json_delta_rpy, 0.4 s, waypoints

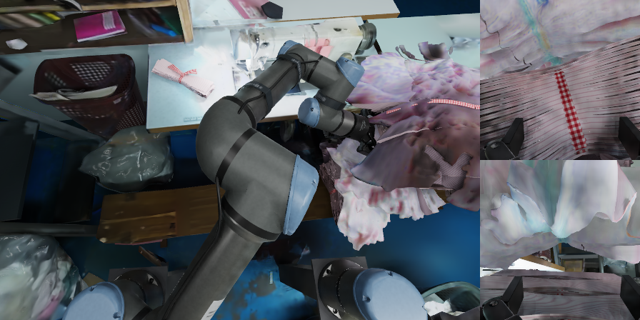R 369 -737 85, 18 86 -48, -98 19 -3, 88. L 434 -486 128, -10 -92 -37, 95 -20 24, 87. Camera 95 22 792, 38 -4 -92, -4 -100 3

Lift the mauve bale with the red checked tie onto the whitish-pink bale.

{"right": {"position": {"x": 0.6, "y": -1.6, "z": -4.0}, "rotation": {"roll": -0.1, "pitch": 0.6, "yaw": 0.2}}, "left": {"position": {"x": 0.7, "y": -1.0, "z": -0.1}, "rotation": {"roll": 0.8, "pitch": -0.5, "yaw": 0.0}, "grip": 1.00}}
